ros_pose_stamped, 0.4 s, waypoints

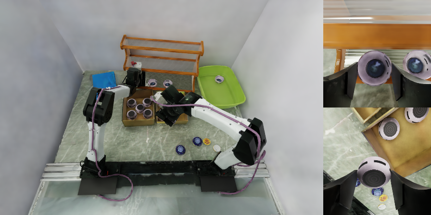R 243 -61 152, 31 32 -89, 83 -55 9, 64. L 585 138 76, 90 -9 -43, -11 -99 -1, 64. Camera -129 6 854, 53 -3 -85, -2 -100 2
right_pose: {position: {x: 0.2428, y: -0.0615, z: 0.1522}, orientation: {x: -0.852, y: -0.471, z: -0.220, w: 0.068}}
right_gripper: {position: 0.0642}
left_pose: {position: {x: 0.5850, y: 0.1384, z: 0.0761}, orientation: {x: 0.843, y: -0.048, z: 0.535, w: 0.025}}
left_gripper: {position: 0.0642}

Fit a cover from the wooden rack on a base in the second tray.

right_pose: {position: {x: 0.3704, y: -0.0835, z: 0.1278}, orientation: {x: -0.685, y: -0.701, z: -0.190, w: 0.059}}
right_gripper: {position: 0.0502}
left_pose: {position: {x: 0.4943, y: 0.1600, z: 0.1808}, orientation: {x: 0.861, y: 0.004, z: 0.500, w: 0.093}}
left_gripper: {position: 0.0500}
